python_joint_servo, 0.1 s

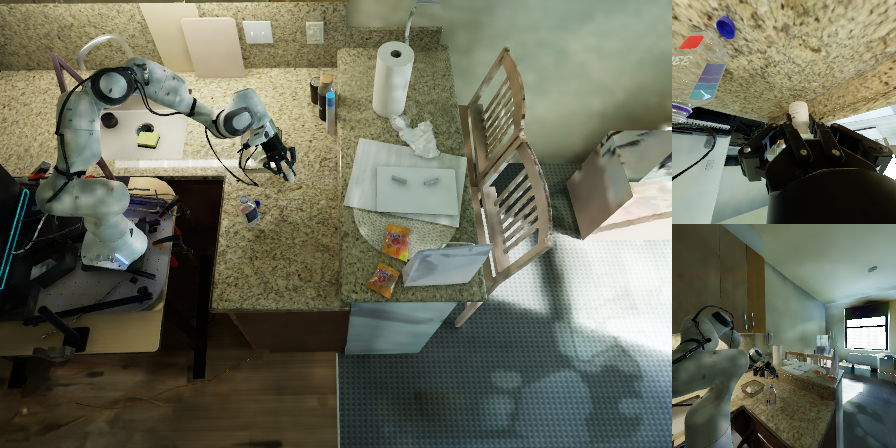R joints 87 53 -56 -115 -1 146 99, 579 232 166, 40 -53 -74, 80 60 0, 33. Camera 691 -721 1641, 3 45 -89, 100 -5 1
arm.servo_j([1.519, 0.933, -0.983, -2.000, -0.014, 2.552, 1.721])
arm.gripper.move(0.033)

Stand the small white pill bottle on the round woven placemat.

arm.servo_j([1.408, 0.836, -0.989, -2.032, -0.080, 2.709, 1.514])
arm.gripper.move(0.000)
